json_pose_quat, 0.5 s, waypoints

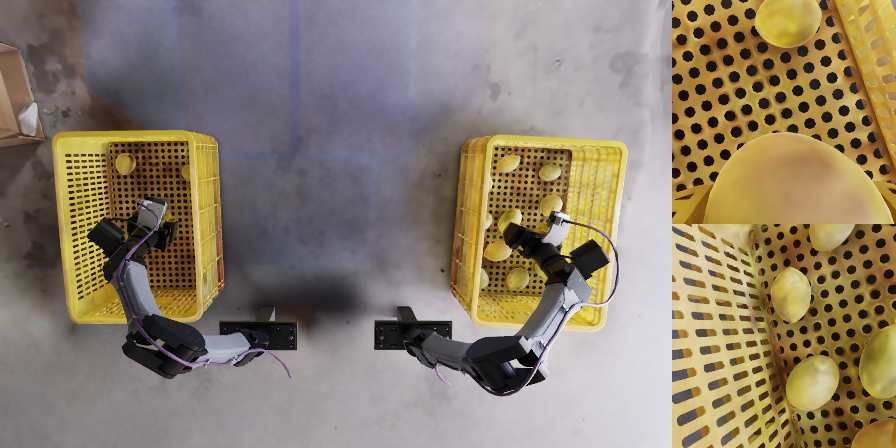R 301 -477 258, 48 19 -85, -27 -90 -35, 81. L 323 460 200, 39 -12 -91, -32 -95 -1, 51. Camera 489 -1 1500, -14 0 -99, 0 -100 0
{"right": {"position": [0.301, -0.477, 0.258], "rotation": [0.143, -0.947, 0.176, -0.229], "gripper": 0.081}, "left": {"position": [0.323, 0.460, 0.200], "rotation": [0.030, 0.965, -0.159, 0.206], "gripper": 0.051}}

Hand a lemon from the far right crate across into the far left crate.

{"right": {"position": [0.285, -0.511, 0.172], "rotation": [0.073, -0.944, 0.292, -0.136], "gripper": 0.082}, "left": {"position": [0.322, 0.474, 0.097], "rotation": [-0.034, 0.959, -0.185, 0.210], "gripper": 0.045}}
